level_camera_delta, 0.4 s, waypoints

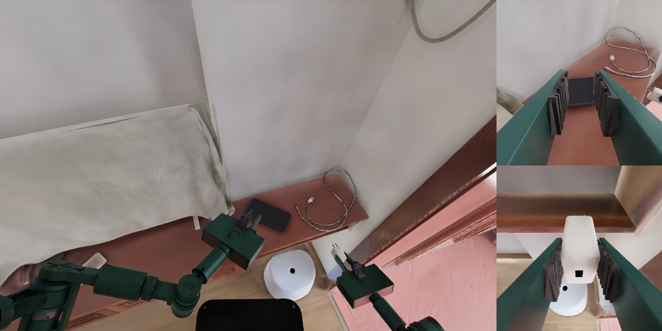R 347 923 266, -27 45 85, 95 0 31, 28. L 13 698 328, 49 43 76, 84 1 -55, 23. Base. Camera 832, -1 79 61, 100 1 0

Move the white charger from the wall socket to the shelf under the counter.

R494509522499501500472 L500500500500500500499 B500500498
